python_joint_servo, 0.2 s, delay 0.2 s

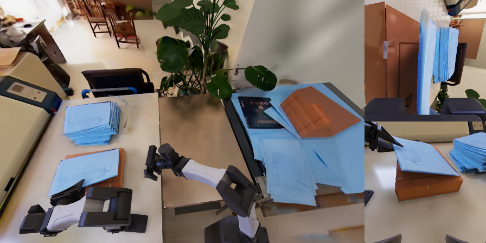R joints 57 116 77 9 -31 -16, 228 214 84, -3 90 -43, 100 3 -1, 74. L joints 100 68 33 -30 61 -29, 125 486 125, 83 36 -43, 39 19 90, 16. Camera -52 23 865, 62 4 -79, 8 -100 2
right.servo_j([0.993, 2.031, 1.342, 0.164, -0.546, -0.278])
right.gripper.move(0.074)
left.servo_j([1.749, 1.193, 0.583, -0.520, 1.067, -0.515])
left.gripper.move(0.016)

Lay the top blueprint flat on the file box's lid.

left.servo_j([1.655, 1.221, 0.561, -0.516, 0.901, -0.551])
left.gripper.move(0.034)
